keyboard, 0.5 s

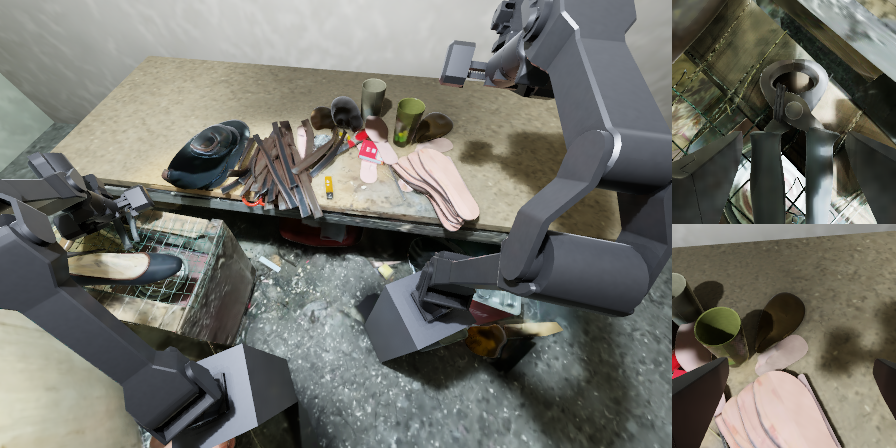R 286 275 482, 20 65 73, 97 0 -26, 85. L -572 569 365, -31 88 36, 82 5 57, 61. Camera 555, 0 86 52, 100 0 0

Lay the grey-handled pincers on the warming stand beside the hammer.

L> d1 r40 s3 z2
